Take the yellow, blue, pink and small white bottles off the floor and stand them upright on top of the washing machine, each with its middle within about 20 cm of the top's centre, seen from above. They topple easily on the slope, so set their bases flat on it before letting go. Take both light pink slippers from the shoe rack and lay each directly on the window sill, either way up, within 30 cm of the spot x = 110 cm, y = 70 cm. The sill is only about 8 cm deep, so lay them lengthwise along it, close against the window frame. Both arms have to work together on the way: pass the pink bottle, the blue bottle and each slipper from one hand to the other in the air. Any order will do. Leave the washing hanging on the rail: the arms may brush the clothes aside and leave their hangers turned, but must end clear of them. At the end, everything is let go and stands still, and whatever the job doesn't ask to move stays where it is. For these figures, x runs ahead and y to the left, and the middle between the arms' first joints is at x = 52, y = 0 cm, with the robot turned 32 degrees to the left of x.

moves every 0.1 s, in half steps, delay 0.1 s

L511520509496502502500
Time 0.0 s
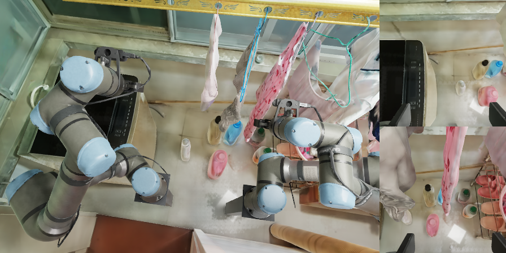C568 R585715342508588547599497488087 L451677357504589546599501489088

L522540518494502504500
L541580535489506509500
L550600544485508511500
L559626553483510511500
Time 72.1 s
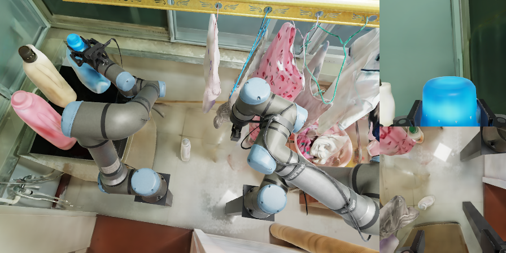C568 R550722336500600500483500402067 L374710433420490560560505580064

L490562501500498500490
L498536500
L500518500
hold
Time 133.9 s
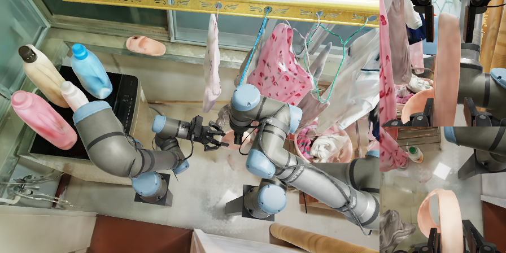C568 R555725331515599497483500401038 L549742331597517483483497401038

R500500500500500500515 L480496506
L458490505
L439494519
L438506527502500504490
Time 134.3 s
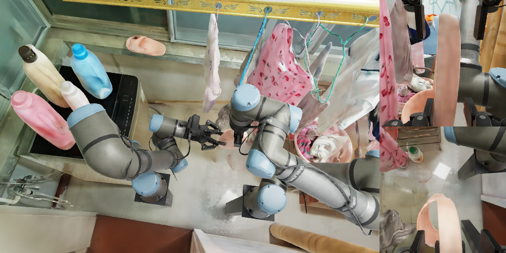C568 R555725331515599497483500401066 L546742332597517483484497401038

R500482504 L439534565505496510490
R499464508 L441552587507494515490
R500452496 L439578613512486519490
R502454482 L437588616516482519490
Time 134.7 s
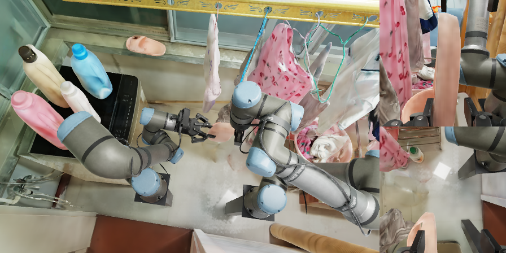C568 R555721331514599497483500401066 L533748344596524487487499401038

R504468448 L434592620520474520490
R504478427 L432588624522472520490
R503488421 L428580626526470522490
R505488435 L426576629530468522490
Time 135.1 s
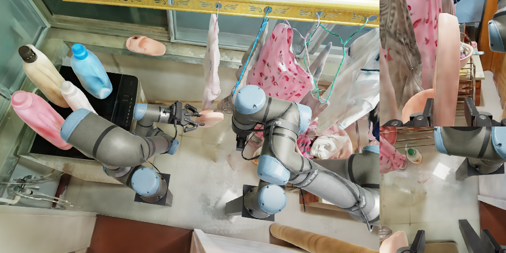C568 R555715324514599497483500401066 L523761363594535502499508400038

R503492464 L425566633534466523490
R503496484 L423560635534466525490
L428548642538466527490
L432542646541466529490
